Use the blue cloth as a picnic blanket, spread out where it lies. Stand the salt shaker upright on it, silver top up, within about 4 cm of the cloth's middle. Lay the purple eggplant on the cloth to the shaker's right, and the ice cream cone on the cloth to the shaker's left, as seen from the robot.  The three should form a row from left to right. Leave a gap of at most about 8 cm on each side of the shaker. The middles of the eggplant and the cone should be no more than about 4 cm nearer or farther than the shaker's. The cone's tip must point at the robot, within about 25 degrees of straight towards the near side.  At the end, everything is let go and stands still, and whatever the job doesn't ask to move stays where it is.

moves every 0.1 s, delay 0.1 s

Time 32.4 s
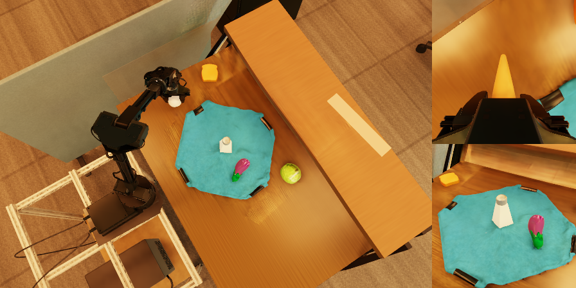C574 R466735353499600497400499497040

hold
R500500500500477500490
R501500501500453500490
R500500500500447500490
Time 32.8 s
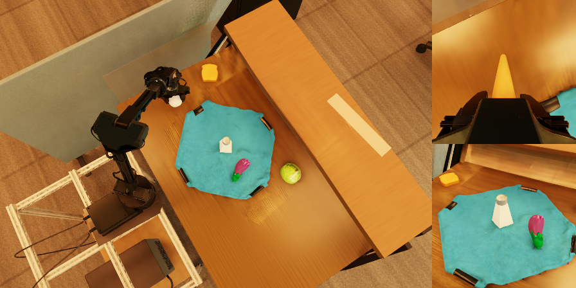C574 R466735353499600498408498462040

R499500500500447500490
R504500498500463500490
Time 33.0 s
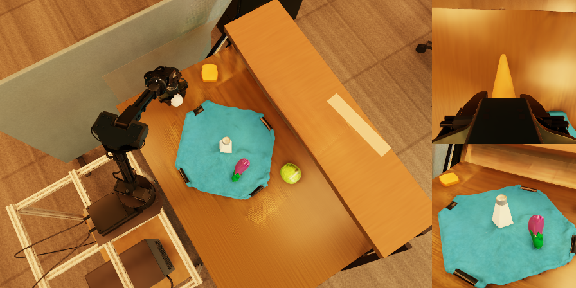C574 R465734353499600498430498429040

R508500495500479500490
R515501490500483500490
